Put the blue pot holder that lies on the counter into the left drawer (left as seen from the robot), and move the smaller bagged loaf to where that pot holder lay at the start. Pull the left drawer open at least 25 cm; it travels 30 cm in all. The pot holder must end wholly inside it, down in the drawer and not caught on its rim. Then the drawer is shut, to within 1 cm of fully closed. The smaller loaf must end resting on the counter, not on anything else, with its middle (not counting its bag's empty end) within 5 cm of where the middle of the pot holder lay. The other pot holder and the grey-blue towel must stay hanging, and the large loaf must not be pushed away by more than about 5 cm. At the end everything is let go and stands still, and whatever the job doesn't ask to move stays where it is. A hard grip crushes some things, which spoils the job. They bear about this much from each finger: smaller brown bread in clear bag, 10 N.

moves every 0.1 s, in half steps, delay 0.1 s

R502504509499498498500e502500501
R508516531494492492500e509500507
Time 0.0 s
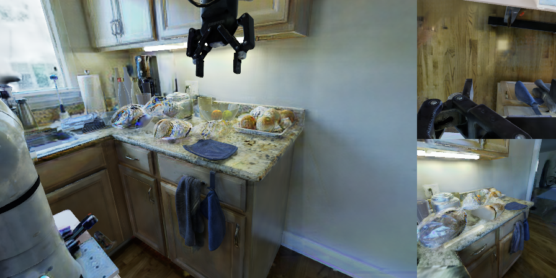C521 R503511362494597475417509555088e406445319

R514532568488484482500e517498513
R516552614481474470500e527498524
R508570666478462459500e532498536
R488582715479450450500e534500549
R453592757485438444500e531500561
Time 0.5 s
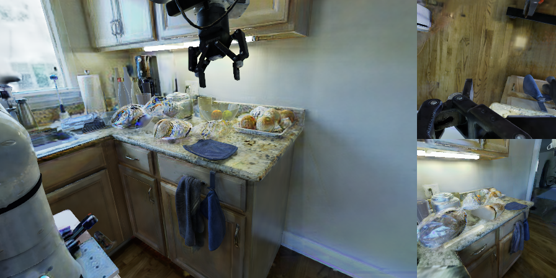C521 R505520384516594468411528537088e409445322

R458568690491452458500e520502547
R419572708499444458500e513502551
R373578732507430458500e506504554
R394558678509444469500e502504538
R322578700512432470500e495504548
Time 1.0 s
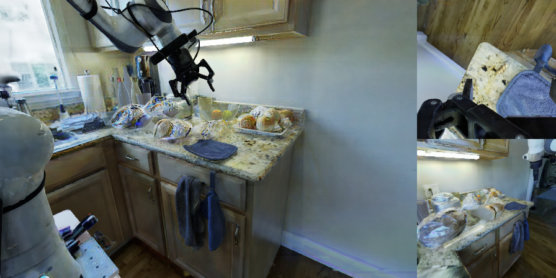C521 R487535428552584482415553501088e412445332

R260592705520418474500e485506554
R308572652516434481500e487506540
R244590638516426488500e477508544
R203598612518418495500e471508544
R273574578515436498500e477506531
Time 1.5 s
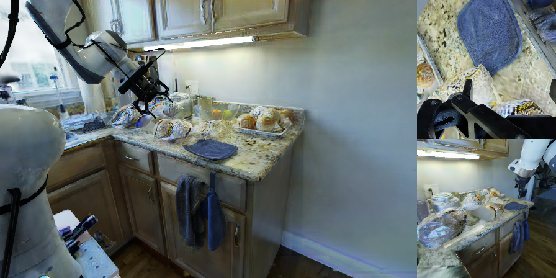C521 R442551460560578519429563469088e408447341

R239586544512434503500e471508531
R232588515509432507500e469508529
R302564503507450506500e476506520
R304566481504452507500e474506518
R335554473502458509500e477506514
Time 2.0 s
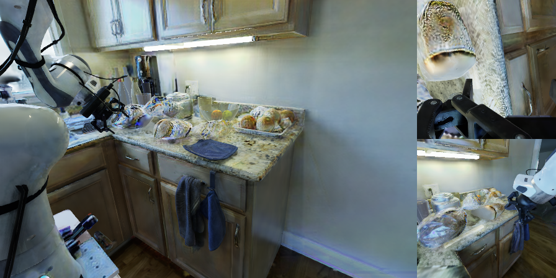C521 R395567464544578544443563446088e403448347

R368542474502466507500e481504509
R420526480501480504500e486502504
R465512492501490502500
R494502500
R503500503
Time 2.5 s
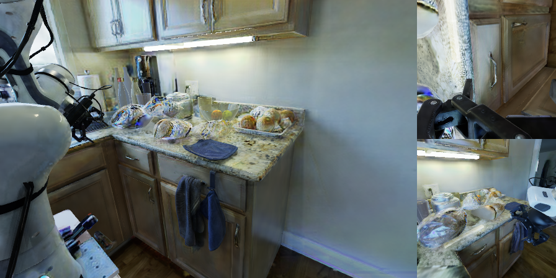C521 R378572461535579550450561439088e400449348

R503500503
hold
hold
R497522518505498497460
R496546536508498494460
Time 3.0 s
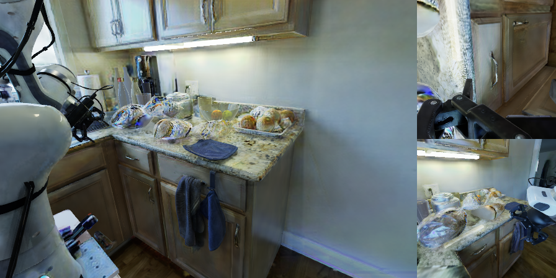C521 R379572461535579551451562439087e400449350

R496548538506500493460
R492562552506500493460
R489566568508500492465
R491560568508500492474
R492566575509500490484
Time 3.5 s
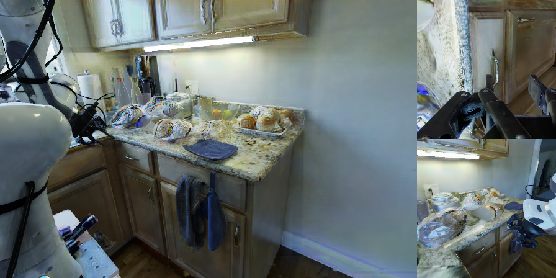C521 R378582467536575555454566440036e398454359

R491570578510500488494
R492564575511502489500
R489568576511502489500
R489572578511500489500
R490564574511500491500
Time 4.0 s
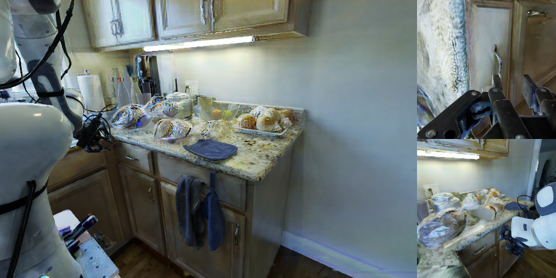C521 R378594476540570559459571443030e393462373

R492566575511500491500
R492562573511500491500
R491556568511500491500
R492546558508502492500
R492538552508502494500
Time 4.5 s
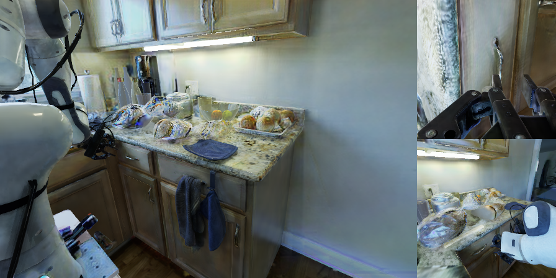C521 R377606485542565563463576446030e389472383

R493530546507502496500
R495524542507502496500
R496520536507502496500
R497518532505502495500
R498516531505502495500
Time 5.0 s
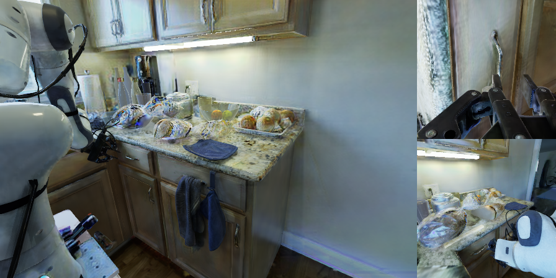C521 R376611490544563564465578448030e387478387

R498516529505502495500
R498516529505502497500
R497512524
R498506520
R499502518
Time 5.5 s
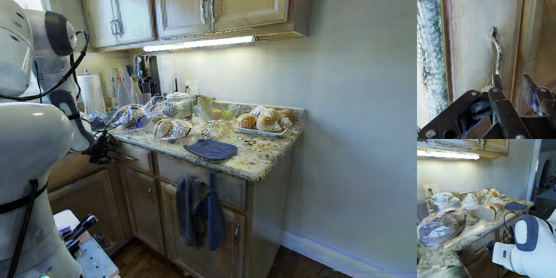C521 R376613492544562565466579448030e386481389

R500500516
R500498515
R500500515
R499500512
R500502508
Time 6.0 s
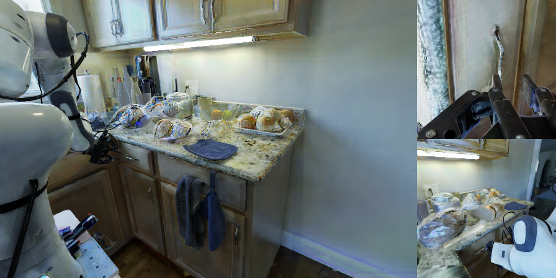C521 R376613493545561566466579450030e386482389

R499502504
hold
hold
hold
hold
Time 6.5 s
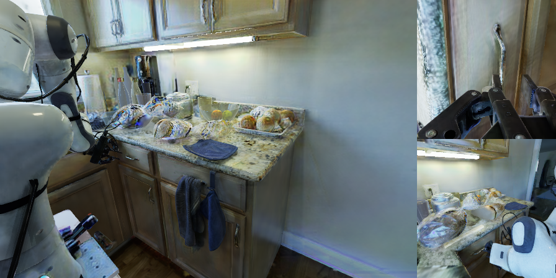C521 R376613494545560566466580450030e385483390

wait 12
R503504503501500498500
R506510508
R506514514503500497500
R507520519
R508524525505500497500
R506528531505500497500
R505528533507500498500
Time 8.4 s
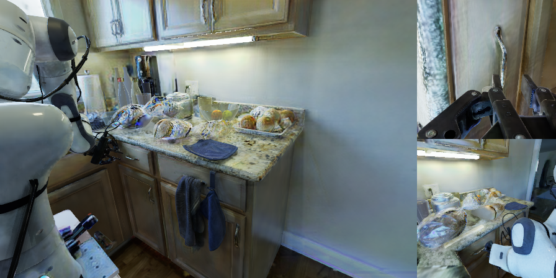C521 R377614495547559566467581452030e385484391

R506530537507498498500
R506528537507498498500
R506528537507496496500
R504526537507496496500
R504526537507496496500
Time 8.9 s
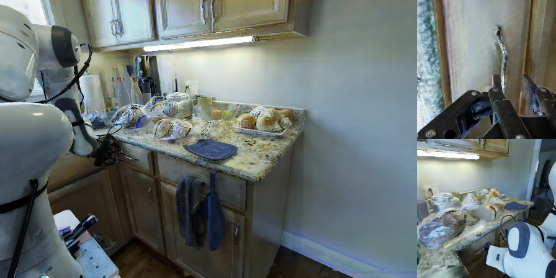C521 R379618499549557566467582454030e384489393

R504526537505496497500
R506526537
R509524536
R509522536
R506522531
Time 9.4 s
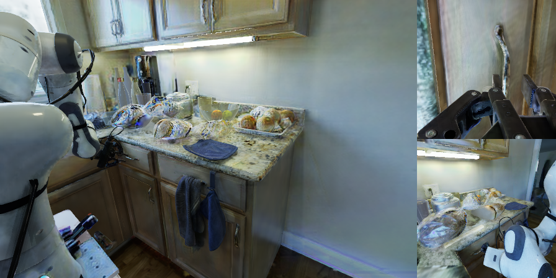C521 R380620502550555567467583455030e384492395

R506522531
R505522528
R505522528
R501520525500494500500
R498516520500494500500
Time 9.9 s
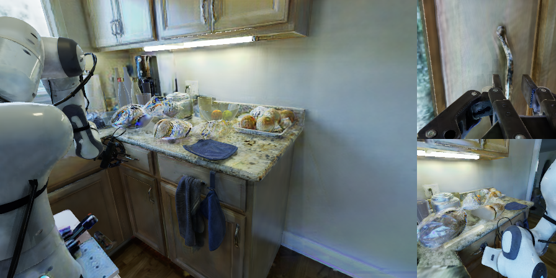C521 R382622504550555567467584456030e385495396

R497514518500494500500
R496514515500492500500
R496512515500492500500
R496512515500494500500
R496512513
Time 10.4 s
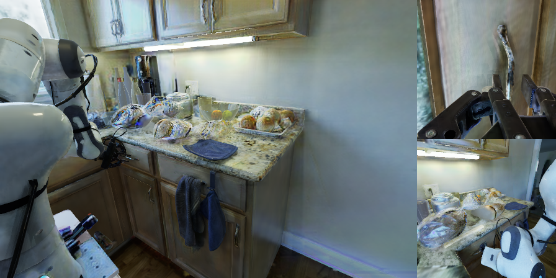C521 R382623505550554568468584456030e385496397

R497510510
R496506505
hold
hold
hold
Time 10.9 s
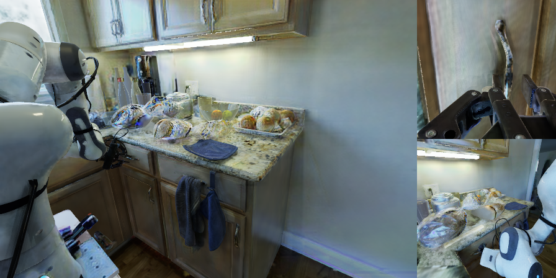C521 R382624507549555568468584456030e385497398

R501496498500500500470
R501498498500500500470
R501498498500500500473
R501498498500500500483
R501498498500500500489
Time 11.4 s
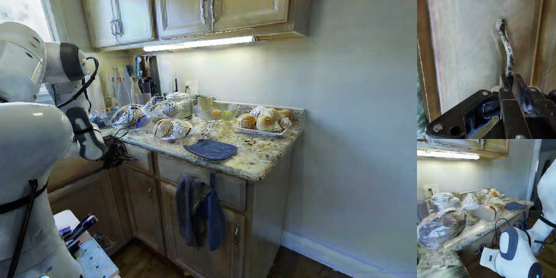C521 R382624507549554568468584456012e384497397

R501498498500500500489
R501498498500500500489
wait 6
R484498475
R469498454
R458498436
R449498423
R444498418
R450498426
R456498434
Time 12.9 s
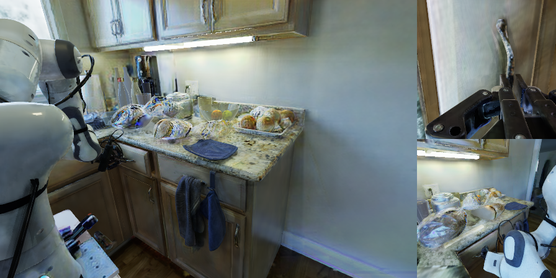C521 R377624500549553569469585456012e382495396

R460498441
R464498449
R468498452
R468498452
R468498452
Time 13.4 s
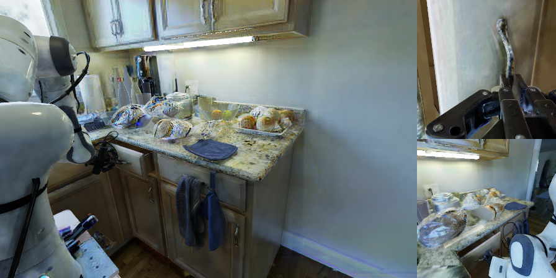C521 R374624496549553569469585456012e380493394

R468498452
R471498455
R474498460
R477498464
R478498467
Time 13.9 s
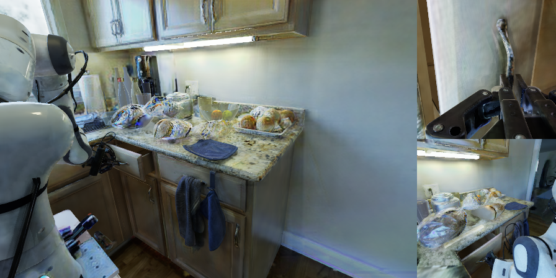C521 R373624494548553570470585456012e379492393

R480498467
R480498467
R480498467
R480498467
R479498469
R481496470485502508537
R481492470474502518537
R483486470462502525536
R496476476457500527526
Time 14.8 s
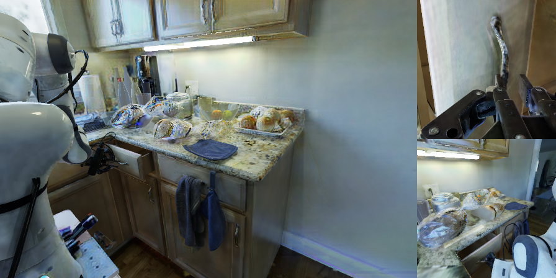C521 R370625492545561565464579450032e382490393

R515436475460500524517
R525404470465500521508
R530380459470502519500
R532364451471502515500
R551386460473500513500
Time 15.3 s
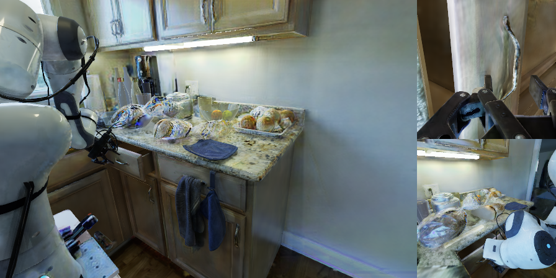C521 R371612492533580550453560436048e393481390

R562418470474500511500
R567452475476500510500
R551482475481500509500
R536496477483498508500
R525502478486498506500
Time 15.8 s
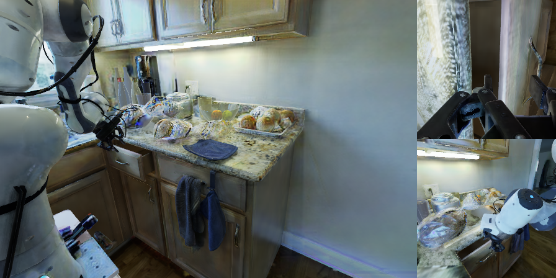C521 R382601493528586542449550430048e402472385

R520502479486500504500
R517500482488500505500
R515500483489500503500
R514502485489500503500
R516502488489500503500
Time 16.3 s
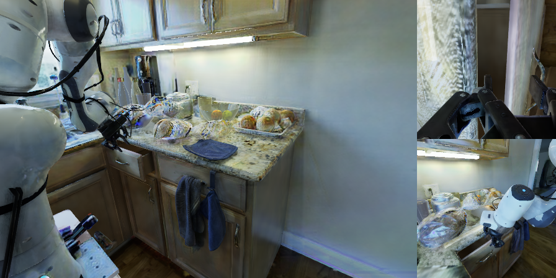C521 R386602493526589538448546428048e406472386

R513502489491500504500
R509502490491500504500
R503502490493500502500
R497502489493500502500
R494502490
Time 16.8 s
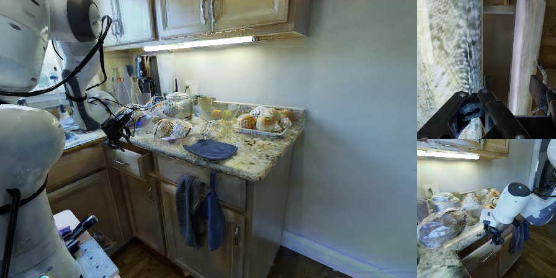C521 R388602493525590536448544427048e407472386

R494502490
R496502491
R498502491
R502502492
R502502492
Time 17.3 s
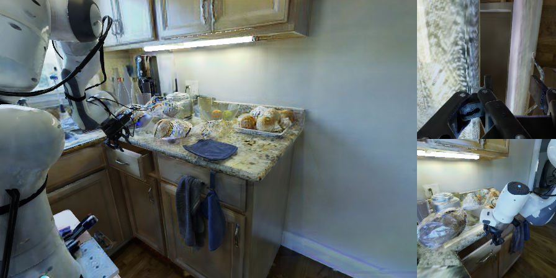C521 R387602492523591535448542426048e408472385

R502502492
R502502494
R501502496
hold
hold
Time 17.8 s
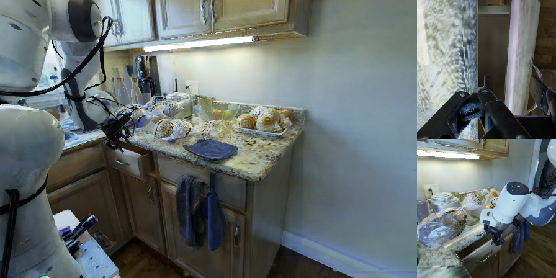C521 R388602492524591534448541426048e408473386

R502520499
R502542501
R503556503
R504564507
R498546514506500500500
R493528517508500500500
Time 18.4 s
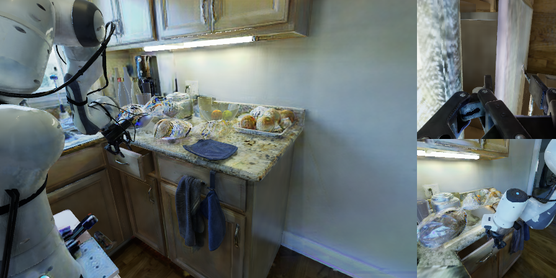C521 R389611489524592531448539424048e408475388

R486510515508500500500
R483500510508500500500
R479498502506500502500
R474498495
R470498489503498503500
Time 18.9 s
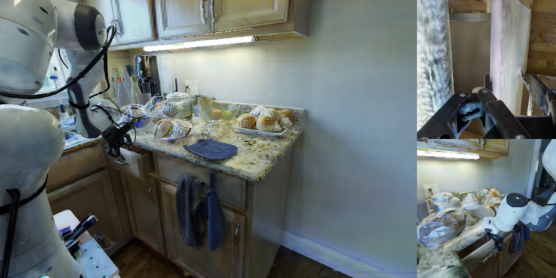C521 R389612489524592531447539425048e408476389

R466498482
R461496475501498504500
R457496469
R454496464498500506500
R452496462498500506500
R448496454496500507500
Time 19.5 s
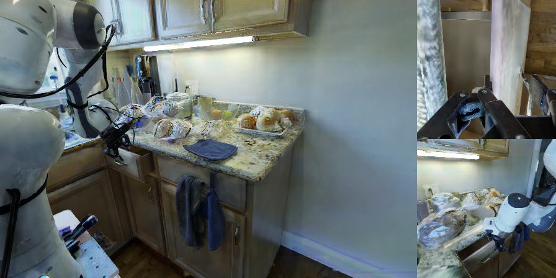C521 R386612487523592530447538424049e407475388

R445494445495500509500
R434494430490500512500
R426494415488500513500
R419494405486498515500
R416492398483498516500
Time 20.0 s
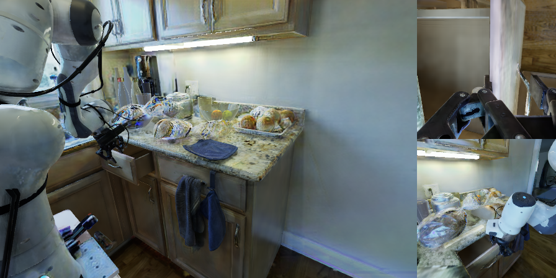C521 R379612478519595525444531423049e407473386

R426492407484496514500
R428492407484496514500
R433492407484498512500
R443492416487498511500
R441492413487498511500
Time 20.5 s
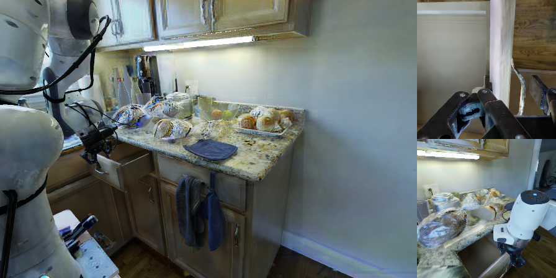C521 R367612464511598514443518420049e407469383

R440492409486498513500
R446492417487498511500
R446492419487498511500
R449492422487498509500
R455492429490500507500
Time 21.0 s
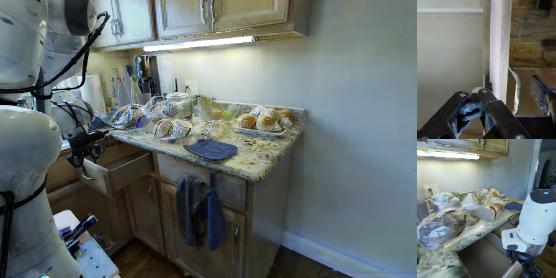C521 R358611451504600506442507419049e407467380

R461492437493500504500
R472492451
R480492461
R490476475
R496460484
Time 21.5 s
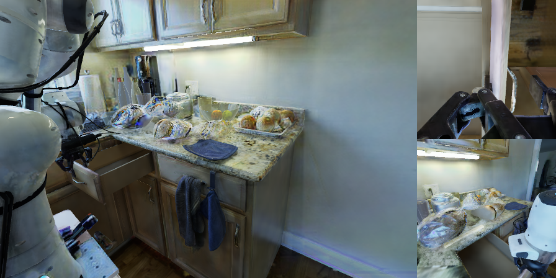C521 R353611444502600502443502418049e407465378

R502430492
R509406498
R521384500505502497500
R532376498505504495500
R546370498505508495500
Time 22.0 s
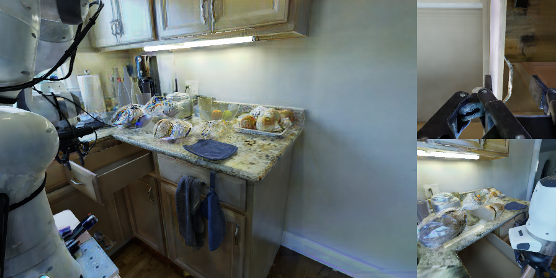C521 R351598444499600501441500419049e407459371

R556368499506510493500
R563368499506510493500
R563366499506510493500
R559374498506510493500
R555382497507510491500
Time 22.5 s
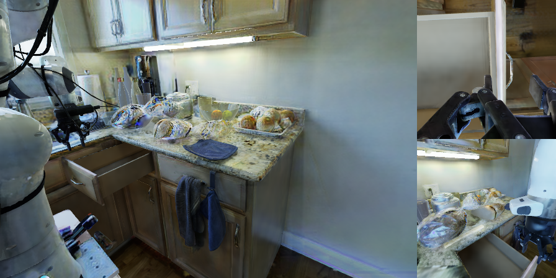C521 R358576445498600500437499423049e404451354

R542416497506508493500
R530448498504506493500
R521472500504504495500
R518486501
R516490502
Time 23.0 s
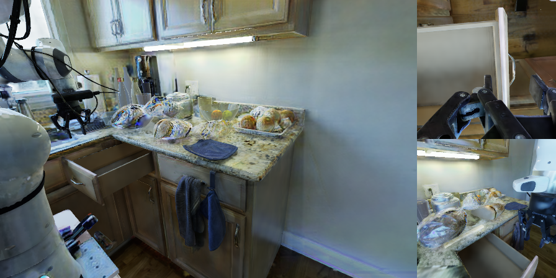C521 R362567445501600502435502424049e400448344

R515490504
R514490502
R510492501
R506494500
R502496499
